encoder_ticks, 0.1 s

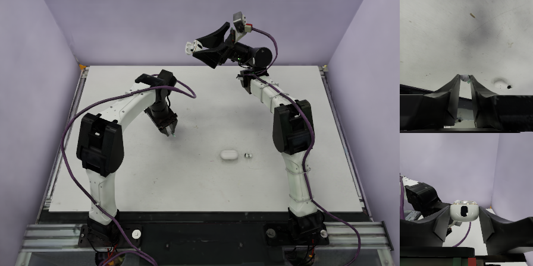R joints 17 135 114 70 -59 46, 493 12 368, 7 92 40, 100 -6 -3, 54. L joints -24 117 99 -67 -2 -59, 354 125 98, 11 1 -99, 57 -82 6, 18. Camera -169 6 949, 52 0 -86, -1 -100 -1
2242,3588,3343,2839,1380,2569,54,1774,3378,3172,1286,2021,1380,18

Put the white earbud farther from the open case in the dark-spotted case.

2314,3628,3315,2691,1515,2433,12,1863,3206,3031,1372,2044,1459,11
